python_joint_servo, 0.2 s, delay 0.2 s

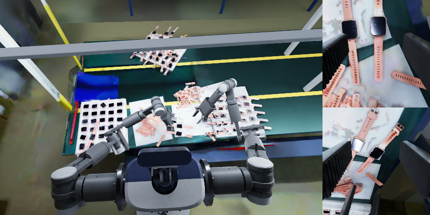R joints -51 68 76 -96 57 126 105, 441 -252 156, -12 32 -94, -95 -33 1, 54. L joints -129 -109 152 -81 -40 95 30, 411 -99 119, -9 -35 -93, -96 27 -1, 60. Camera -88 11 1314, 48 -2 -88, -5 -100 0
right.servo_j([-0.896, 1.192, 1.335, -1.676, 1.003, 2.197, 1.824])
right.gripper.move(0.054)
left.servo_j([-2.257, -1.902, 2.655, -1.416, -0.696, 1.656, 0.525])
left.gripper.move(0.060)

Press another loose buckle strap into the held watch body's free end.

finish()
